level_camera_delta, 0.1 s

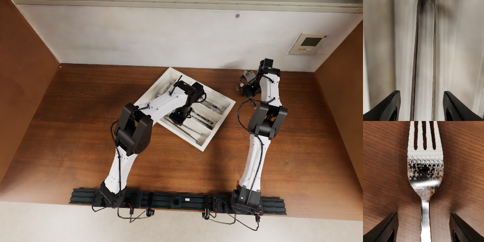R 372 803 586, -4 96 29, 94 -6 33, 46. L -19 757 391, -18 98 6, 55 5 83, 39. Camera 819, 0 89 45, 100 0 0

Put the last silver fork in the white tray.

R500506497498500499501 L505481506504500497501
